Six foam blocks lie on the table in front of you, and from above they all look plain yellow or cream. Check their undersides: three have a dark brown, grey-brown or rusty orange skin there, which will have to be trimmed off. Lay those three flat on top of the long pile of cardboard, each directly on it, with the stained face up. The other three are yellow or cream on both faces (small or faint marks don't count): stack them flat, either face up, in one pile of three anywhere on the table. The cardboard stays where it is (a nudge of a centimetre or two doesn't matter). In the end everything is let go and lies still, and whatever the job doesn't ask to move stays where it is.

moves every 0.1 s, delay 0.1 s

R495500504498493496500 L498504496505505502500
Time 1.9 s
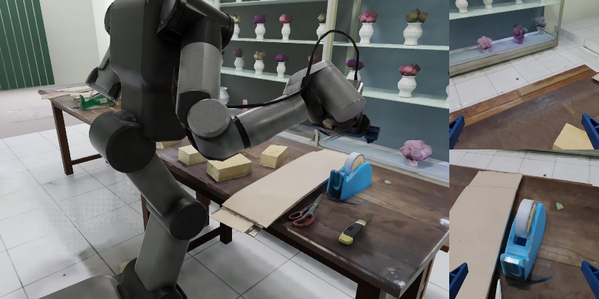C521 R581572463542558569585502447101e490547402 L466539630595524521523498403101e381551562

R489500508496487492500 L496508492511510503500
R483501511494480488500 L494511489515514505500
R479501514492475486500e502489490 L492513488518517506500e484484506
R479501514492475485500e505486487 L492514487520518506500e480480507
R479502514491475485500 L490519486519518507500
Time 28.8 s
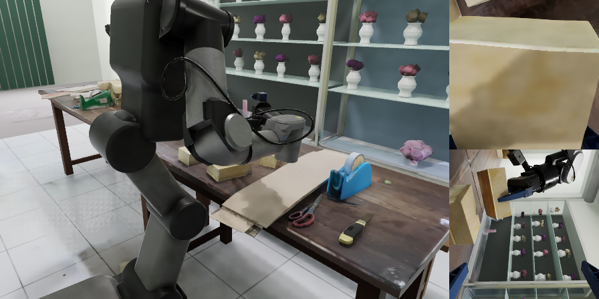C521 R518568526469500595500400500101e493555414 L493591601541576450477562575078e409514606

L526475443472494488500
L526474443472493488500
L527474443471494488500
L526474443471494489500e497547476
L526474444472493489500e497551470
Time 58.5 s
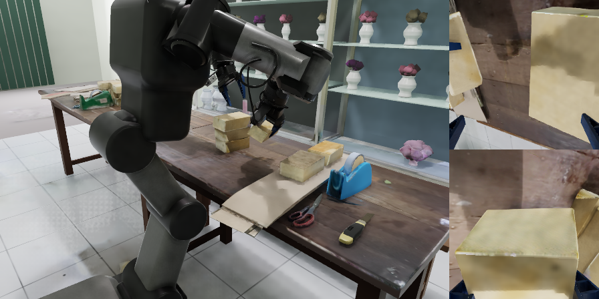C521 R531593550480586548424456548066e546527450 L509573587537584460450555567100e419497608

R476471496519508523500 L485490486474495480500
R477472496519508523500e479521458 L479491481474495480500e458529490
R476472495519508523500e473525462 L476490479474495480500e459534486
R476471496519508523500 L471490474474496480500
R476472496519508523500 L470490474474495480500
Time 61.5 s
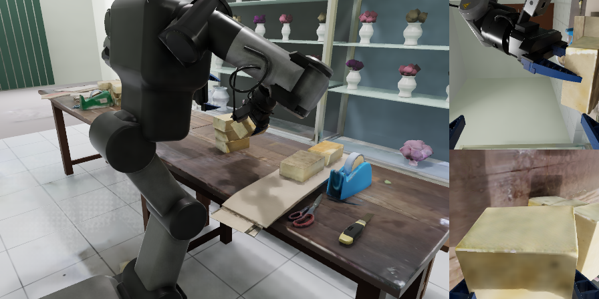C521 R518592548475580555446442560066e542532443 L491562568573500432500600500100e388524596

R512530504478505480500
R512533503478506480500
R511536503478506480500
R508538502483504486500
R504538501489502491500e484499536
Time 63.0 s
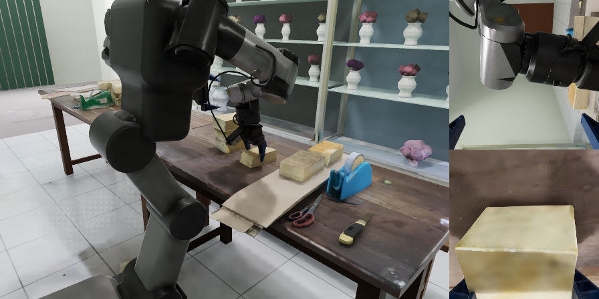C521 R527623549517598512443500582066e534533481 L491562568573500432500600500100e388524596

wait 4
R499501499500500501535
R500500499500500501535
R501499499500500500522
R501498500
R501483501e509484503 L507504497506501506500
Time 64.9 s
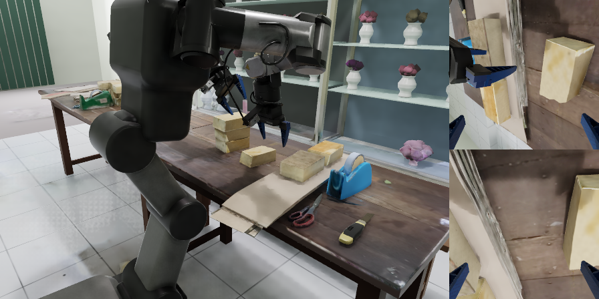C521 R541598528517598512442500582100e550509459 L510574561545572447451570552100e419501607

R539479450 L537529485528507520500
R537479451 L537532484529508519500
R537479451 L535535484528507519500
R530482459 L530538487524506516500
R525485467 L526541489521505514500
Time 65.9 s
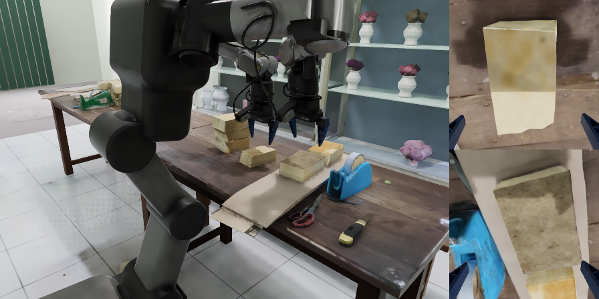C521 R562586497517598511443500582100e548494427 L532605552500600500443500582100e477510579

R500499502
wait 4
L500506500
L499512500500499500500
L498519499500498501500
L498522499
L498522498
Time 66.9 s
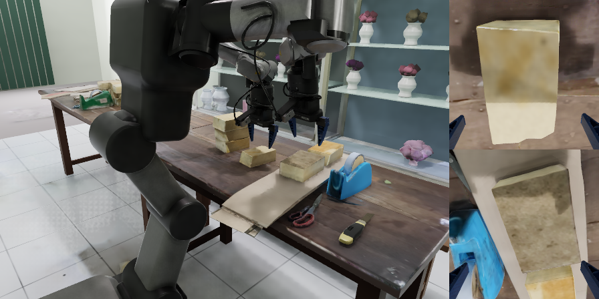C521 R562586498517598512443500582100e548494427 L532610553500600500441500581100e477513577

L499521499
L499520499
L499520499
L499517499
L499514499
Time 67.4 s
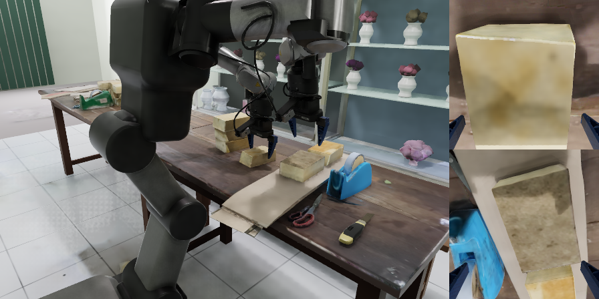C521 R562586498517598512443500582100e548494427 L531620552500600500441500581100e477519574

L499508499500499500478
L499504499500499500478
L500501499500500500460
L500501499500501500460
L500501499500500500460
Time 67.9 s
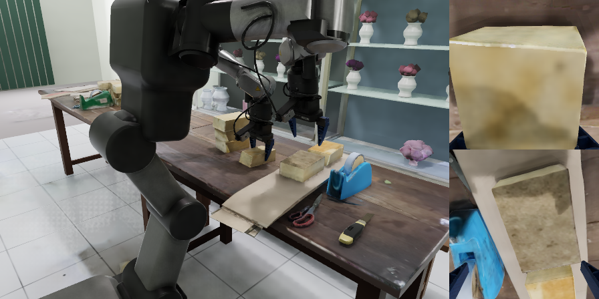C521 R562586498517598512443500582100e548494427 L531623552500600500441500581065e477521573

L499501499500500500460
L499501499500500500460
L499501499500500500460
R496496507506499505500 L499485499500500500508
R492492514512499509500 L499470499
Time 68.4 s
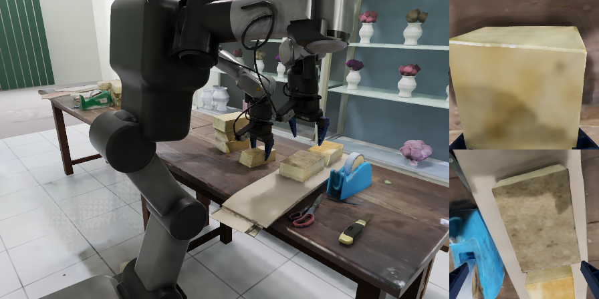C521 R562585499515598514442497581100e548493426 L531623552500600500441500581063e476520574

R491488518517500514500 L500452500494500496500
R487487522521499517500 L497443499489500492500
R489486522522501518500 L493449501483500487500
R486486521522501518500 L490460497478501483500
R483486519522501518500 L485469499476500483508e431508545
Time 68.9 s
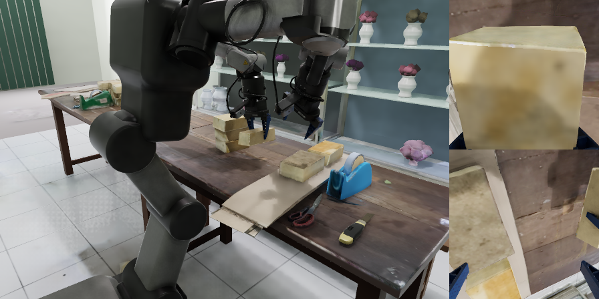C521 R554578511487587548446454570100e544493418 L529600551514597481443524579064e464509591

R479487516521500519500 L484470498475499483500e430515534
R475488514521500519500 L484471499475498483500
R470488513522500520500e491535488 L485471500475499483500
R465489509522500520500e487540487 L485471500475499484500
R462489506522500520500 L485471501475498484500
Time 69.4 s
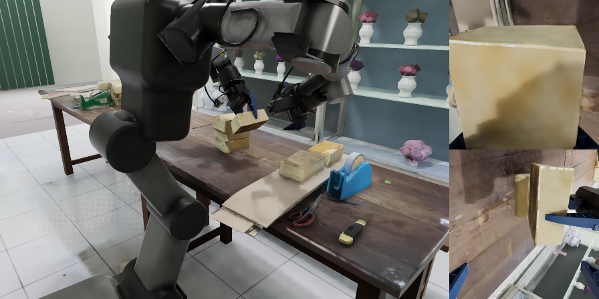C521 R540569521461551577466415540100e540505413 L521584549541570442461571558065e431516605

R459488505522499520500 L485471501475498484500
R458487505522499520500 L485472502475498485500
R465489504518499517500 L486471501474499484500e468543477
R472491503514500514500 L486471501474499483500e476544473
R487495502508500508500e486523500 L489475502479498486500
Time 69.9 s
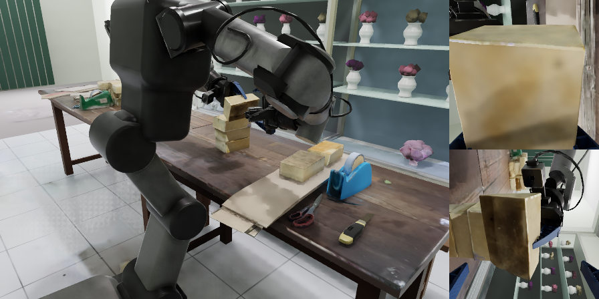C521 R520562524450506586495400504100e532525410 L514569549555523420488597519065e412532600

R497500500502500503500e493511500 L491480502483499490500
R502500500 L496488502491500494500
L500497502497499499500
L501498501
L500498500
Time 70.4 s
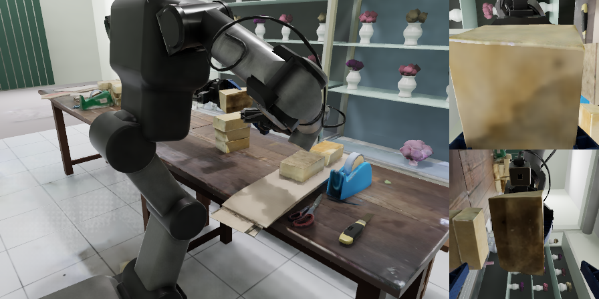C521 R518562524450500586500400500100e529530410 L511563549557500418500600500065e408541593

L500498500
L500498501
hold
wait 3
R494501510
R488502521
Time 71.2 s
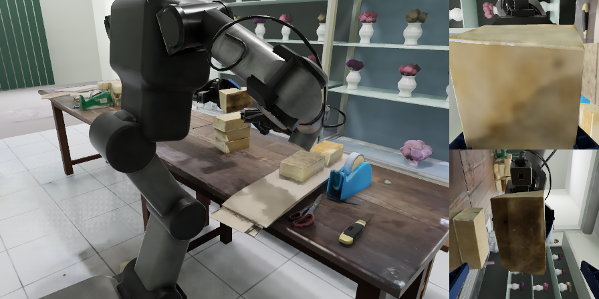C521 R518562525450500587500400500100e530530411 L511562549558500418500600500065e408541593

R480500532
R476500537
R479498531
R484498523
R487499520e497513513
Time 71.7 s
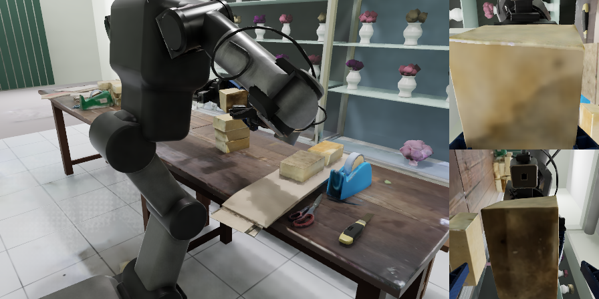C521 R509563539450500587500400500100e530537419 L511562549558500418500600500065e408541593

R486498520e497513513
R490497517
R491498513
R494499507500499501475
R497499503500499501475
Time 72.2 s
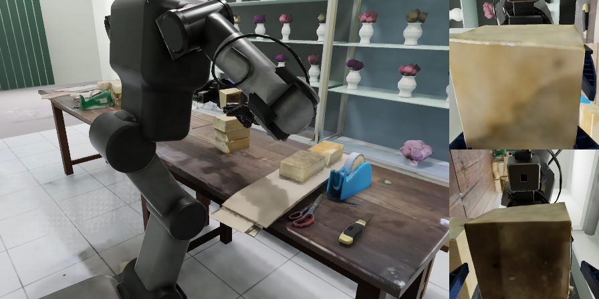C521 R505563547450500587500400500094e530541424 L511562549558500418500600500065e408541593

R499500502500500500460
R498499501500500500460
R498500501500500500460
R498500500500500500460
R498500500500500500460
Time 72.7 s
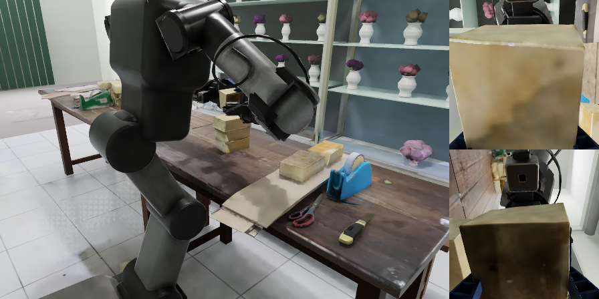C521 R504562548450500587500400500065e530541424 L511562549558500418500600500065e408541593

hold
hold
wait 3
R498500500500499500508 L500500499500500499536
L500500500500500499536
L500500501500500500523
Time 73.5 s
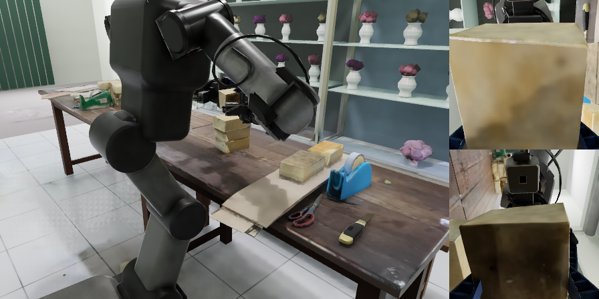C521 R504563548450500586500400500065e530541424 L510562549558499418500600500086e408541593

L500500502500500500505
R510500487 L494500509
R520500473 L488500517
R530508459493500495500 L482501528
R531514451486498490500 L478501533
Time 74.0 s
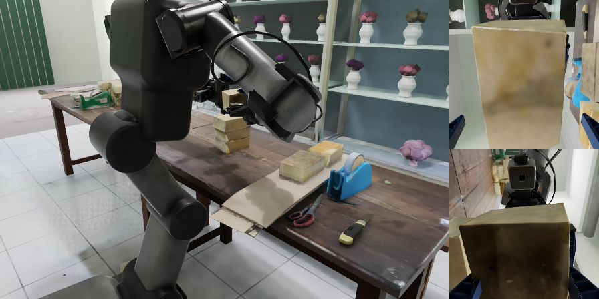C521 R509563540449502586499400502066e531537420 L507562554557499418501600499100e406540594

R522518456480496484500 L481502530
R513521465476494481500e517447486 L485502524
R508521469474493480500e516449495 L492501513
R510520471475493480500 L498500504
R510519468476493479500
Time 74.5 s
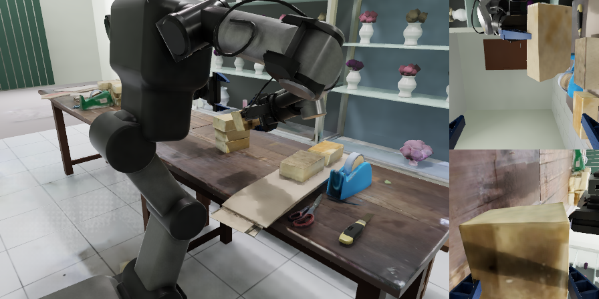C521 R517575520449550570470413540066e538512411 L500562565557499418500600499100e404537595

R511520466476493478500
R512521461476494478500
R513520458477494478500
R514521450479494477500
R515522444481495477500
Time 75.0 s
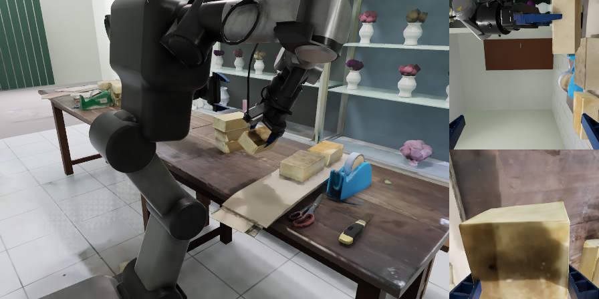C521 R524587499473590534439457566066e542497414 L500562565557499418500600499100e404537595

R514524441483497479500 Le500494504
R513524443485497480500 Le500493505
R506529457489498487500e495517493
R501534472493499493500e498526497
R498531487496500498500
